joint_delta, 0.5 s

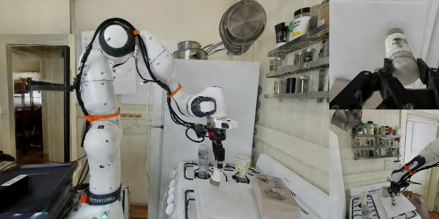R joints -2 -10 5 -143 -2 141 22, 482 17 165, 12 -4 -99, 32 95 0, 44. Camera 76 -618 456, 22 97 -8, 97 -22 5

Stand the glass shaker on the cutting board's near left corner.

R500507509479487534529460
